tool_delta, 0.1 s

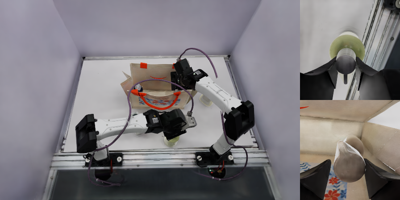R 166 787 539, -5 81 58, 100 0 9, 61. L 118 812 273, 55 82 16, 28 0 -96, 29. Camera 963, 0 87 50, 100 0 0

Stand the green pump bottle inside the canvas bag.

R498503503499498500504 L500500500500500500471
